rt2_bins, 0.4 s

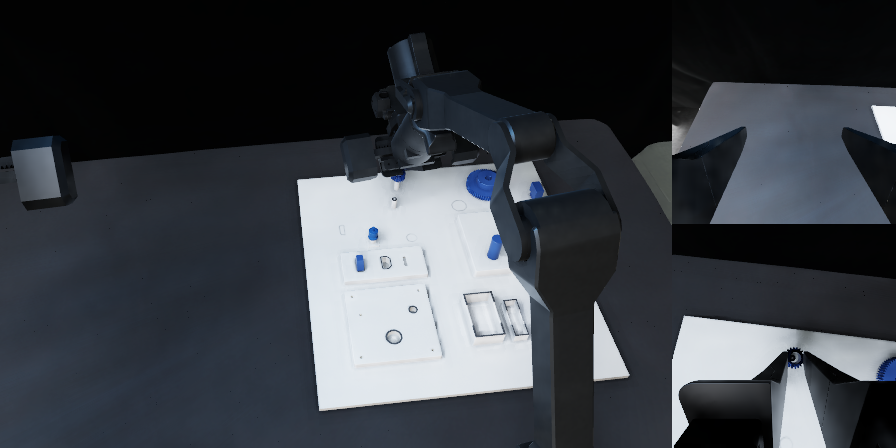R 519 -205 61, 48 4 -88, 8 -100 0, 12. L 352 254 275, 76 1 -65, 2 -100 0, 86. Camera -117 -21 701, 64 -9 -76, -15 -99 -1

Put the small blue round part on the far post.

0 128 127 124 126 127 129 233 128 128 128 128 128 128 0
